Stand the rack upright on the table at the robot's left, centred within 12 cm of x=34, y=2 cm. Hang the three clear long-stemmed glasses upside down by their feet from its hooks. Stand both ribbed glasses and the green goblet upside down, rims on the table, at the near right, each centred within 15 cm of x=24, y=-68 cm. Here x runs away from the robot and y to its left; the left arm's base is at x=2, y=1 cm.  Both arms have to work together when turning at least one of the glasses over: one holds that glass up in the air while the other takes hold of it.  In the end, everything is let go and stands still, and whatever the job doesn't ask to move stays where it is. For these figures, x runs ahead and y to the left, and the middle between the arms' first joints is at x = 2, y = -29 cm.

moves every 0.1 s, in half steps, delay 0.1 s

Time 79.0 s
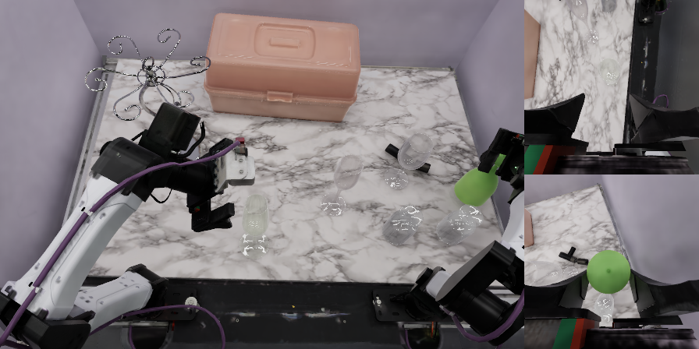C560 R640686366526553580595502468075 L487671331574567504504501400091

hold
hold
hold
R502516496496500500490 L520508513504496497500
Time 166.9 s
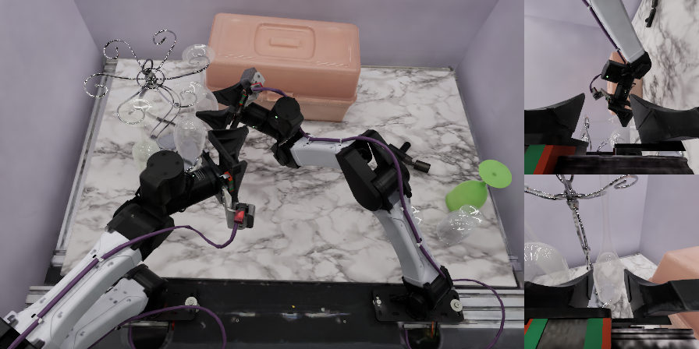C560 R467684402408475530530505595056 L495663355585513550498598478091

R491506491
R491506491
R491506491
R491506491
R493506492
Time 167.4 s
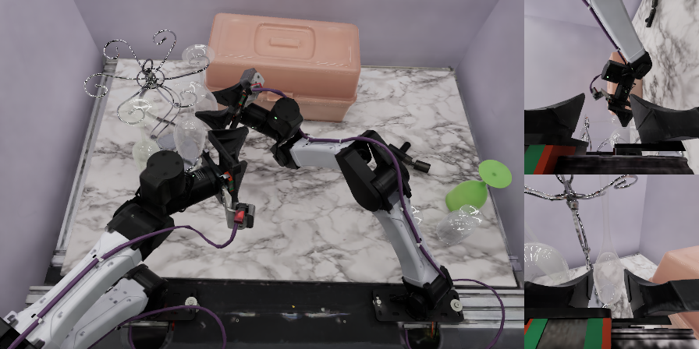C560 R466684402409474531531506595056 L495663355585513550498598478091

R495506493
R496506494
R496506494
R498506495
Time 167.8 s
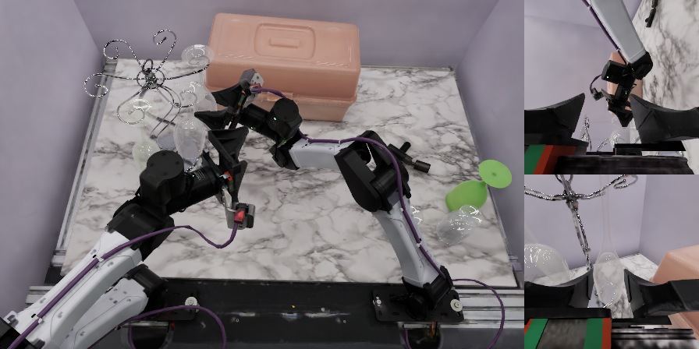C560 R466684402409474532531507595056 L495663355585513550498598478091

R498506495
R498506495
R498506495
R497506496
R497506496
R497504496
R497504496
R497506496
R497506496
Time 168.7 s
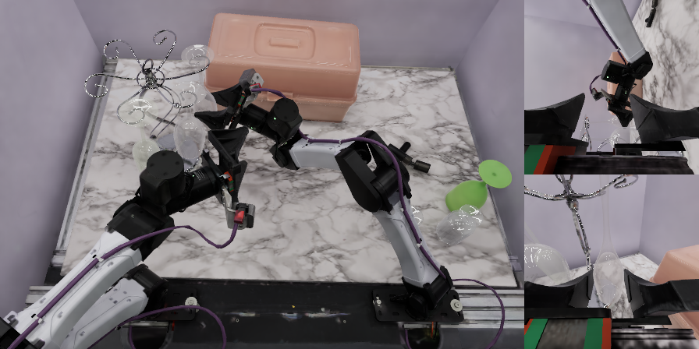C560 R466684401409475532531507595056 L495663355585513550498598478091

R498506499
R498504499
R498504499
R499502497499500497522
R498502499499500497522
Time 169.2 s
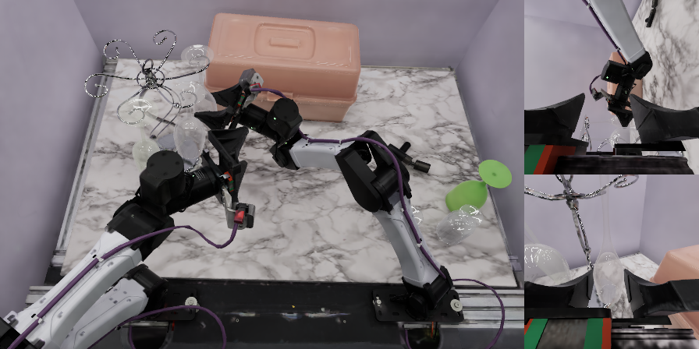C560 R466684401409475532531507595056 L495663355585513550498598478091

R498502499499500497521
R504480509504504506500
R531456518509508514500
R553446518513510518500
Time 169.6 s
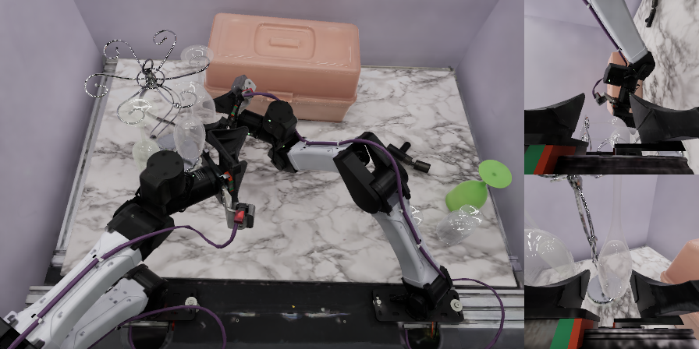C560 R463690397406482528527509596077 L495663355585513550498598478091

R580444503514508516500
R601432491515506519500
R621420488515506519500
R627412484517506520500
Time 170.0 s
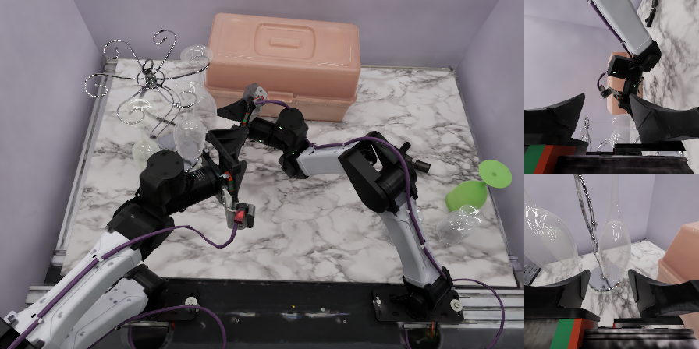C560 R472694395406484529528510596077 L495663355585513550498598478091

R614424489514508516500
R596442493511508514500
R558452501509506514500
R533458506507506513500
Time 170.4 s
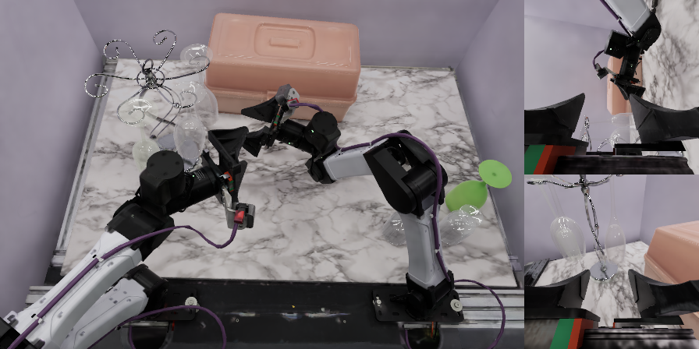C560 R488690392406482531530509595077 L495663355585513550498598478091

R517458511507504513500
R514458512508506511500
R514458512508506511500
R514458512508506511500
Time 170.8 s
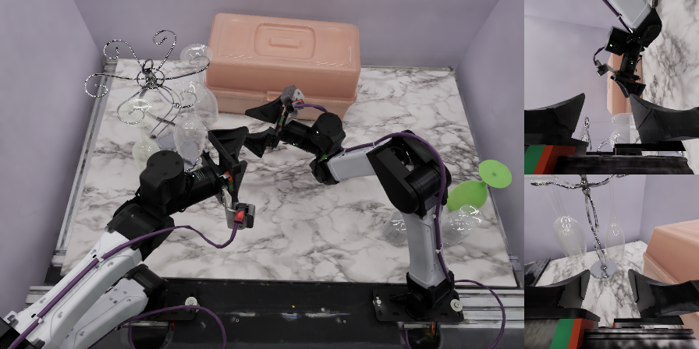C560 R490690391406482530529509595077 L495663355585513550498598478091

R512460511508506511500
R509468509506504510500
R509480509504504506500
R506494510
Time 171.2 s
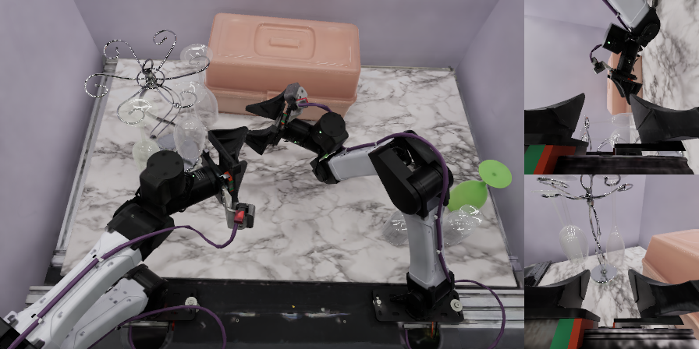C560 R490685391407477530529506596077 L495663355585513550498598478091

R503500508
R499502506
R498504504
R499504502
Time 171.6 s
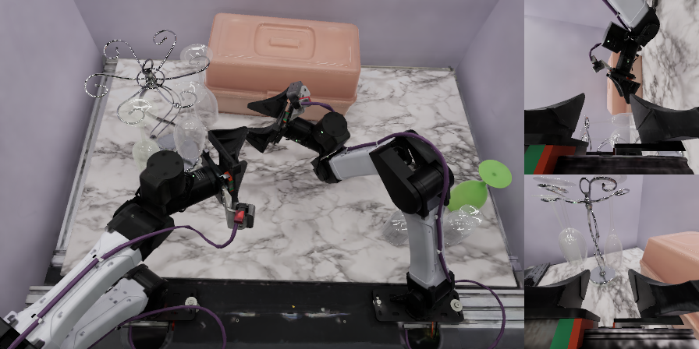C560 R491684392408476531530506595077 L495663355585513550498598478091

R497504501
R497504501
R497504501
R497504501
R497504501
R497504501
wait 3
